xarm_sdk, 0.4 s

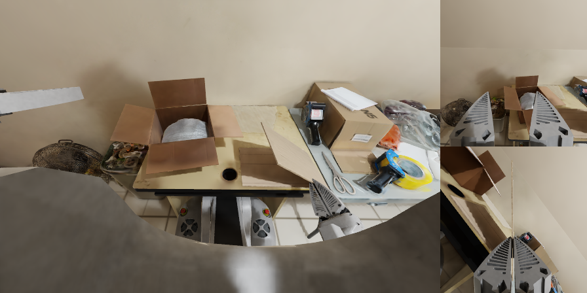R 50 -286 82, 100 8 -1, 6 -60 80, 3. L 15 338 416, 94 1 -35, 2 -100 2, 119. Base. Head 0 45. Camera -240 24 550, 70 1 -71, 1 -100 0
right.set_servo_cartesian([50.2, -285.8, 82.2, 91.0, -36.9, 93.9])
right.set_gripper_position(21)
left.set_servo_cartesian([14.9, 337.5, 416.3, 177.5, -69.7, 3.5])
left.set_gripper_position(843)
base.move(0.0, 0.0, 0.0)
head.move(0.0, 45.3)

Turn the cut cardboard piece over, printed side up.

right.set_servo_cartesian([50.1, -277.6, 97.8, 91.0, -46.3, 95.2])
right.set_gripper_position(0)
left.set_servo_cartesian([14.7, 337.5, 416.3, 177.5, -69.7, 3.5])
base.move(-0.1, 0.0, 0.0)
